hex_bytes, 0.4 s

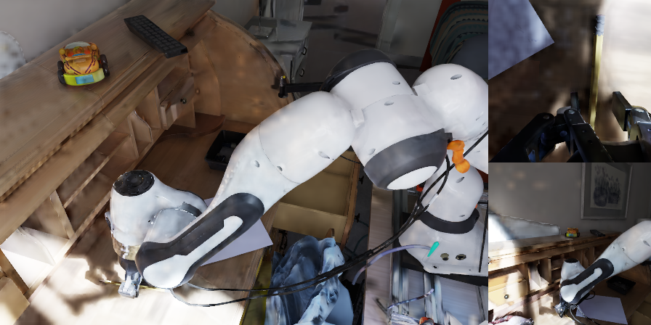R -249 790 483, -17 98 3, -15 0 -99, 34. Camera 803, 0 65 76, 100 0 0

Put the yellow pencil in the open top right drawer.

80C8017D57FD8117FFFFE
